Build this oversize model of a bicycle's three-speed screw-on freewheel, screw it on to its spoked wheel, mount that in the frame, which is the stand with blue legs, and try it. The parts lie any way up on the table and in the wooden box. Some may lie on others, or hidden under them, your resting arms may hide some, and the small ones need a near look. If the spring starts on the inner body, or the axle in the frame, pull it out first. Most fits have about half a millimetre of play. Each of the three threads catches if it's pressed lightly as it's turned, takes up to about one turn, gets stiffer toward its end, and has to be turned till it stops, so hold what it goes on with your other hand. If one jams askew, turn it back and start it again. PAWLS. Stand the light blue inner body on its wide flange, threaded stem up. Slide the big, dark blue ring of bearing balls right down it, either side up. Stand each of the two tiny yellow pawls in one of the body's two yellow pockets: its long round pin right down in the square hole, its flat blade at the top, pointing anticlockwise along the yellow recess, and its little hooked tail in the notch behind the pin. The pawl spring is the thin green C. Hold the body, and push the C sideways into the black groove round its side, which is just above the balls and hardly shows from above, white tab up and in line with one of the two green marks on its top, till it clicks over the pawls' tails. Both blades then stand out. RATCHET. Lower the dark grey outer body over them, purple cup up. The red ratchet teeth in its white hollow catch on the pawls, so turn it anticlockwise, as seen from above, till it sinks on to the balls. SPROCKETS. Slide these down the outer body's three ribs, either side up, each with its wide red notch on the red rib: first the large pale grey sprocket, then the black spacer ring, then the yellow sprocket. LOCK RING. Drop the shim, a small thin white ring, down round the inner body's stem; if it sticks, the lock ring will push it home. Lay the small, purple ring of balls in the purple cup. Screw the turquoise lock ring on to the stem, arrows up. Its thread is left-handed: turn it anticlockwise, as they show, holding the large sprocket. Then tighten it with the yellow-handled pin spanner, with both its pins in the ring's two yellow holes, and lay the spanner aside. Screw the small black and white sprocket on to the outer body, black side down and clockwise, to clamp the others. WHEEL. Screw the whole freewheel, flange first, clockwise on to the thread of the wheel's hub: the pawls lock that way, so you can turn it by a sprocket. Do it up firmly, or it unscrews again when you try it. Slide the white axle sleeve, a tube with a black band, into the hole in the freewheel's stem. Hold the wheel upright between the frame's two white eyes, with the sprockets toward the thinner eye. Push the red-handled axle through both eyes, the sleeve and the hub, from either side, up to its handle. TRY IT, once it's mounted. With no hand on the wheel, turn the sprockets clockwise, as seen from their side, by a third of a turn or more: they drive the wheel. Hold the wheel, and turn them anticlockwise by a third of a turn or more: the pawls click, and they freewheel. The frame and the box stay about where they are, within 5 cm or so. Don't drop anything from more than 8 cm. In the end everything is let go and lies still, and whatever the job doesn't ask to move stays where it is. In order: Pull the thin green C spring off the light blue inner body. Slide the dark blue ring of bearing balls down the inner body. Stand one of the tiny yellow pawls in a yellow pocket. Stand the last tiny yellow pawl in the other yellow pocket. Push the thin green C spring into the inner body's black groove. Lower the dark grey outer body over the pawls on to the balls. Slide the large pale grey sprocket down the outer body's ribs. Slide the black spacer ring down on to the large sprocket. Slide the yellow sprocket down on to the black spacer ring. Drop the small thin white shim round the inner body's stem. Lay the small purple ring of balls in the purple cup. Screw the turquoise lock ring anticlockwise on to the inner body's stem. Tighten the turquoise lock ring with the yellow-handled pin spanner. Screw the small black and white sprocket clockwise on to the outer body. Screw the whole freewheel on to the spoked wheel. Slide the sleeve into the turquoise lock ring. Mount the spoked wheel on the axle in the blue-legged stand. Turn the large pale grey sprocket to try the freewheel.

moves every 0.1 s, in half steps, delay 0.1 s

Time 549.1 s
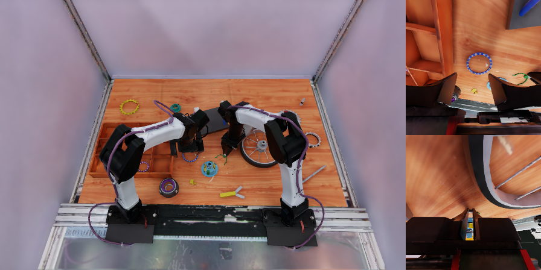C559 R524734363497599489575495434011 L479726360488596524598508519085

R501498517510502500490 L514488545518490491500
R502498516507502500490 L515484546521490491500
R503498513506502498490 L514484545521490491500
R505498506 L514484545521490491500
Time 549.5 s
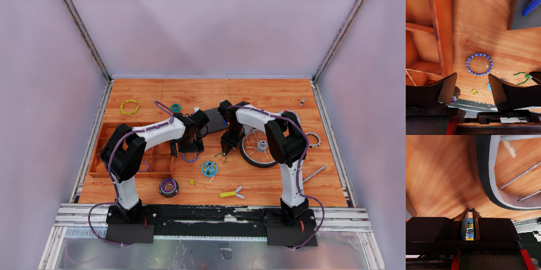C559 R523734365496600492575498434011 L479727360488596524598508519085

R505498504 L512484541520492493500
R505498504 L508484534516494495500
R505498504 L507486525512496499500
R506500501 L505486516509498498500
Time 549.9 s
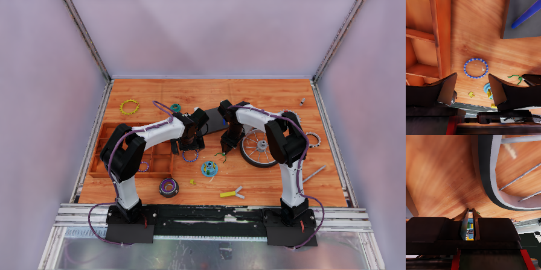C559 R523734365496600493575498433011 L480726364490595529597504523085

R506498501 L503488510
R506500501 L505490506
R504500499 L502490503
L504492502
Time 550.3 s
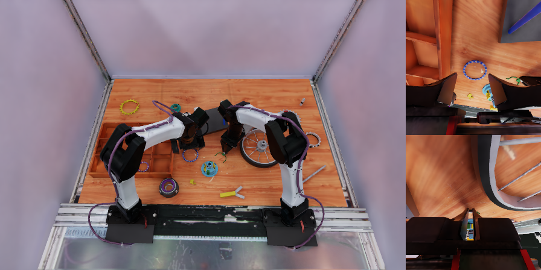C559 R524734366497600494574498433011 L480726365489594531597503524085

L502494499
L500496497
L500496497
L500496497
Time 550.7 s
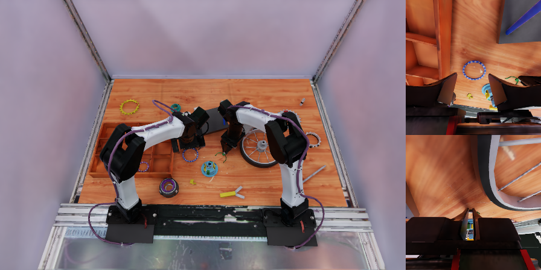C559 R524734366497600494574498433011 L481725366490594532597502524085

hold
hold
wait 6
R502500499500498500514
R500500497498498501513
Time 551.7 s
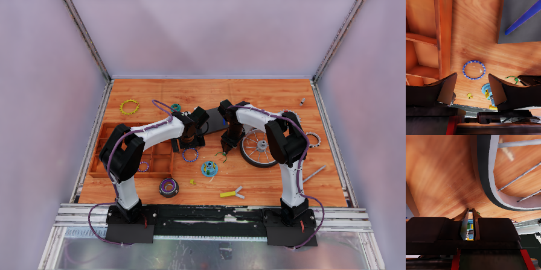C559 R524734366498600494574498433011 L481725366490594532597502524085

R500500497498498501511
R492500499
R490500500
R491500502
R491500502
R493464500
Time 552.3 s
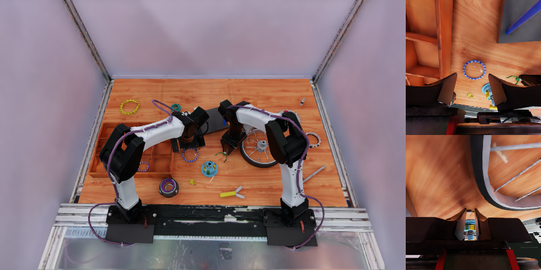C559 R525734365500600494575496434022 L481725366490594532597502524085

R493426500
R512406499502490503500
R528394491504480502500
R558406481507468500500
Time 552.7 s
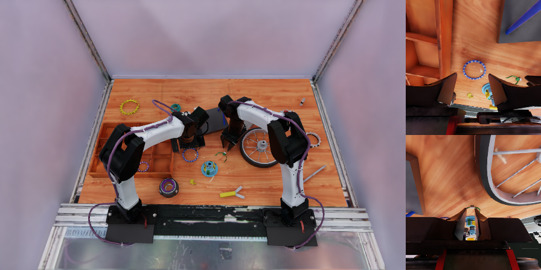C559 R525728368498600497576499434022 L481725366490594532597502524085

R577422476509458495500
R561448478505464496500
R565462473505458494500
R568466470504454492500
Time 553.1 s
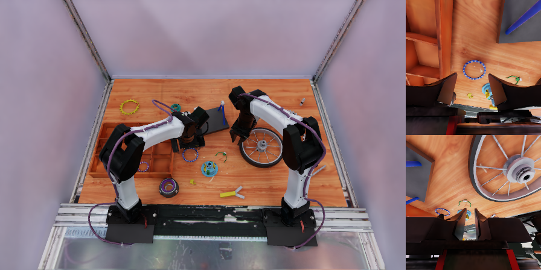C559 R535716369499600504584503446022 L481725366490594532597502524085

R555476470501462494500
R563464477506460495500
R567460479509456495500
R553470477505462496500
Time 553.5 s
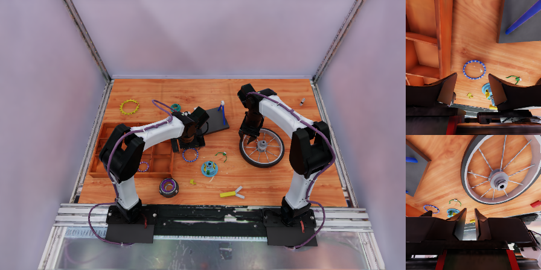C559 R544712368501600508592502461022 L481725366490594532597502524085

R559464482508458497500
R562464482509454495500
R550474479505460496500
R554470481508460497500
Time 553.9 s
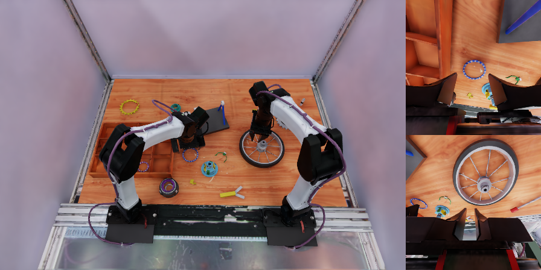C559 R554707367501599514597502477022 L481725366490594532597502524085

R546470485506460498500
R547474482506460498500
R531482484503470500500
R522484483501472502500
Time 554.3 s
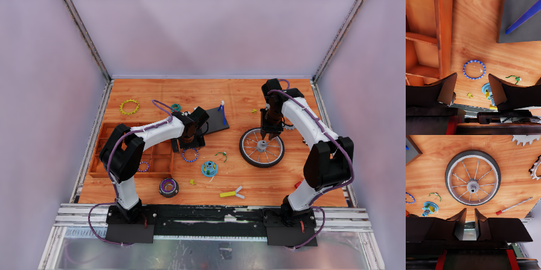C559 R563703367501598520600500492022 L481725366490594532597502524085

R513488485500474503500
R513490485500476503500
R512488483501480504500
R505488481500480507500
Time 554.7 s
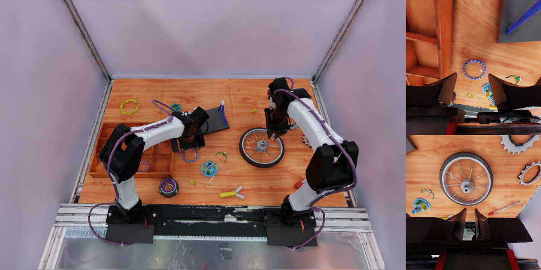C559 R568701367502598522600498502022 L481725366490594532597502524085

R502490483500482507500
R499490486499482508500
R498492484499484508500
R493494485499486508500
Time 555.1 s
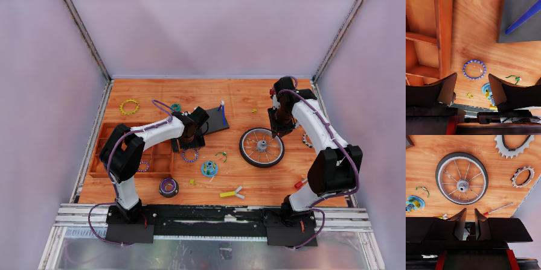C559 R572699367502597524600496507022 L481725366490594532597502524085

R488494484497488510500
R483496485497490510500
R481500485496492511500
R482500486496494511500
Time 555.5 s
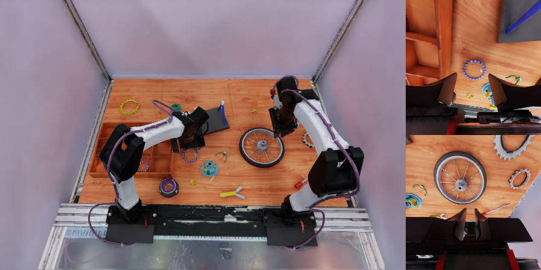C559 R573699367502597525599495511022 L481725366490594532597502524085

R482500486496496511500
R483500488497496510500
R487500490498498507500
R492500493
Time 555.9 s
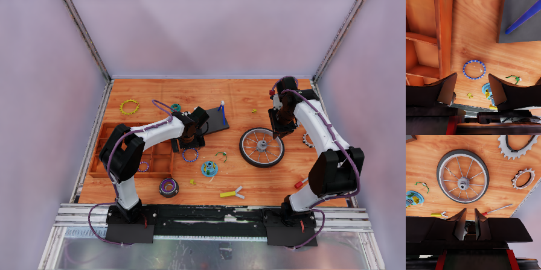C559 R571699365498597524599499513022 L481725366490594532597502524085

R496500498
hold
hold
hold
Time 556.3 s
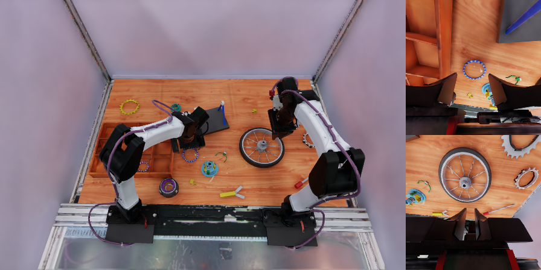C559 R571699365496597523599501513022 L481725366490594532597502524085

L503504498
L508506494
L511508491
L513510487
L511510489
L508516491
L504522495
L502524496
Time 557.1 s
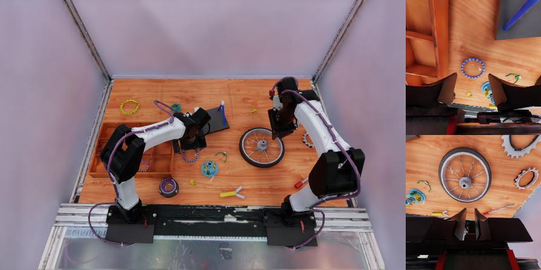C559 R571699365496597523599501513022 L482725365491594532597502523085

L502530496
L501536494
L498538491
L497540492
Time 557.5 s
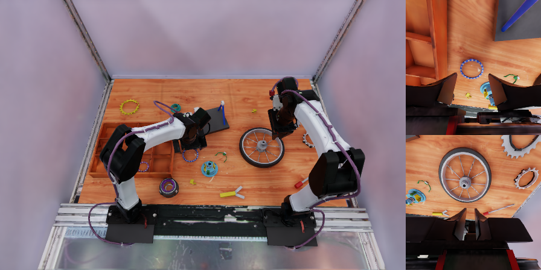C559 R571699365496597523599501513022 L483725365492594533597501523085

L497544492
L497542492
L495546491495498504500
L495548491495498504500
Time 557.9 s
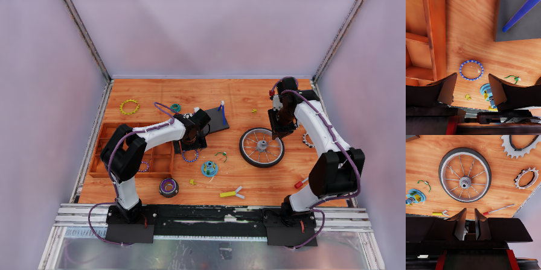C559 R571699365496597523599501513022 L483727365492594533597500523085

L495544491495498504500
L495540491495498504500
L495534491
L495532491
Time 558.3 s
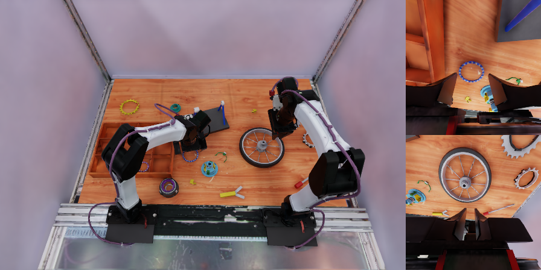C559 R571699365496597523599501513022 L483729365492594533597500523085

L494532489495498504500
L494532489495498504500
L494528489495498504500
L498516494
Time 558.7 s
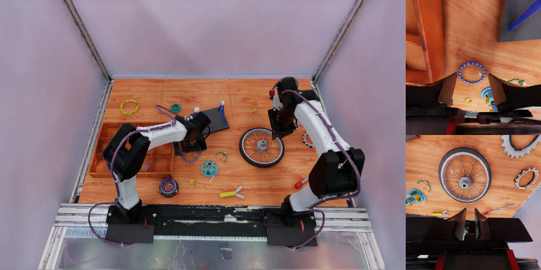C559 R571699365496597523599501513022 L482732365491594532597502523085

L503504498
L500500500
hold
hold
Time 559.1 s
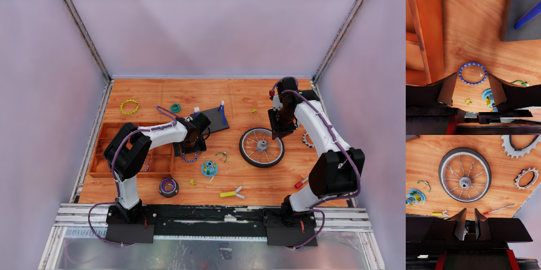C559 R571699365496597523599501513022 L482732364490595531597502524085

hold
L499500498500500500460
L499500498500500500460
L499500498498500501460
L499500498498500501460
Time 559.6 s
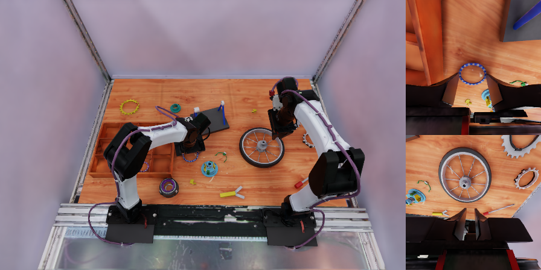C559 R571699365496597523599501513022 L482733364491594531597502524073

L499500498498500501460
L499500498498500501460
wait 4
L499466498
L499432498
